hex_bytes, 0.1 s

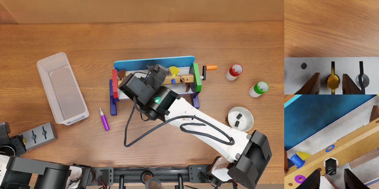R 16 705 288, -5 77 64, 89 32 -32, 31. L -489 825 104, -22 81 54, 93 1 36, 26. Camera 917, 1 94 33, 100 -1 0

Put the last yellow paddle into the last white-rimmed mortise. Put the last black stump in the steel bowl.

8067FE818800800800B107DF8058247F17EE7F7BB7
